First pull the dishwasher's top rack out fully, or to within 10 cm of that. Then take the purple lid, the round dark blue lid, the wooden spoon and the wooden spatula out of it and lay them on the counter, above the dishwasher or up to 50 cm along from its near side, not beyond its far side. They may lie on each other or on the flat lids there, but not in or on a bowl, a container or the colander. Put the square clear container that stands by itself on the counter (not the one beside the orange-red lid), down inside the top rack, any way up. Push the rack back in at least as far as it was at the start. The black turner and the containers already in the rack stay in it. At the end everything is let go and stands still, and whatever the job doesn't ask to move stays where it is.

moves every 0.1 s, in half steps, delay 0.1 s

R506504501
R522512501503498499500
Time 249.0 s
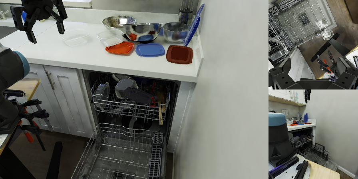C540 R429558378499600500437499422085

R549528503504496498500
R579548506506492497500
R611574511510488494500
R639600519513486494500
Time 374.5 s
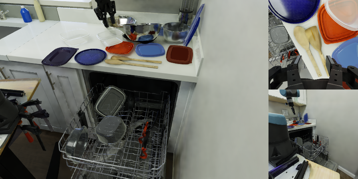C540 R464581476522597494554493584045

R354548631517516494500
R310560654523520492500
R342548624517516494500
R311554629521518496500
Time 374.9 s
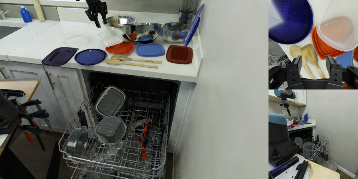C540 R447587492525597499560485579045

R282558627524518498500
R322548598520516498500
R292554598523518500500
R271556590525518501500
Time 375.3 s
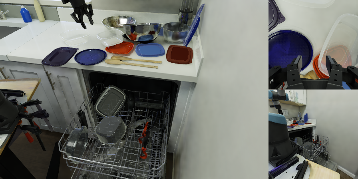C540 R424593505526596506565478573045

R316544568520514502500
R299546562521516503500
R296546551522516506500
R294546541522516506500
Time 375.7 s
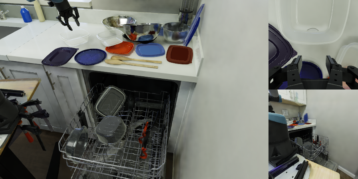C540 R396600515526596513570472565045

R310542530519514506500
R351532519516512504500
R400520510510508503500
R441512506506504501500
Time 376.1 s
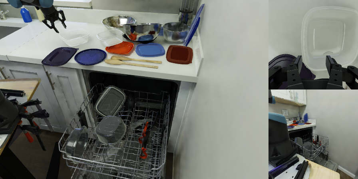C540 R378604518525595518574469560045

R470506504
R487502502
R495500501
hold
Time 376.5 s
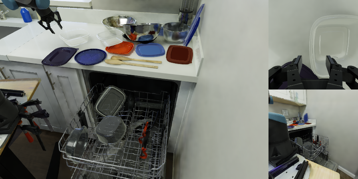C540 R374605518525595519574468559045

hold
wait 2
R512538511
R528612528500502500500
R537650533
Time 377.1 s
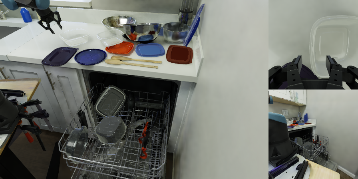C540 R375607519525595520574468559045

R532634528
R522598517
R514558508
R507532504
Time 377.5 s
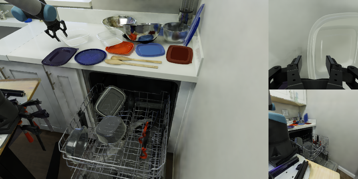C540 R378622522526595520575468558045

R504518500
R503510499
R501504498
hold
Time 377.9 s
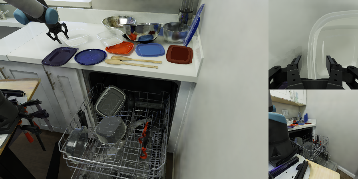C540 R379624522525595519575468558045

hold
R498496499
R498496499
R498496499
R499496502
R499496502
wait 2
R499498502502502501460
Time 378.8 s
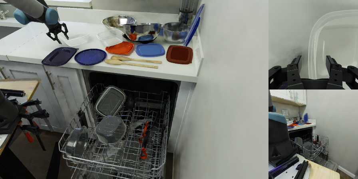C540 R379624522525595519575468558045

R501498503502502501460
R501498503500502500460
hold
R502498501500500500470
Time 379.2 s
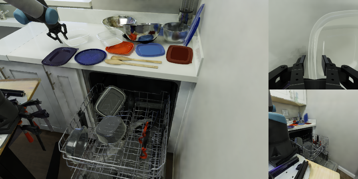C540 R379624522525595519575468557015

R500500500500500500485
R501502498500500500493
R501502498500500500493
R501502498500500500493
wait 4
R498490499
R498478499
R498466499
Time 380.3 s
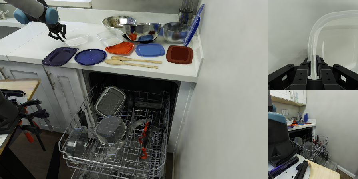C540 R379623522525595519576468557007

R500456500
R501450503
R501452503
R500450504
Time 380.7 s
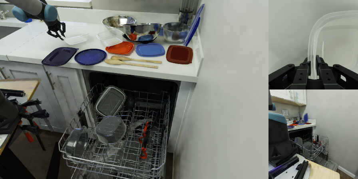C540 R379619522525595519576469557007

R500448504
R500446504
R500444504
R500444504
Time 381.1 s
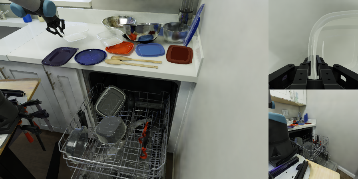C540 R379614522525595519576469557007

R500448504
R500448504
R500448504
R500446504
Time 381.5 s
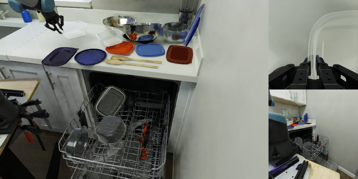C540 R379608522525595519576469558007

R500444504
R500444504
R501448503
R501460503
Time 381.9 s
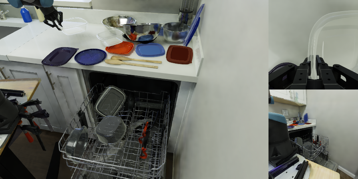C540 R379602522525595519576469557007

R501472503
R500482504
R500488504
R500490504
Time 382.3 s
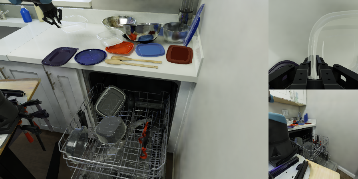C540 R379600522525595519576469557007

R501494503
hold
hold
hold
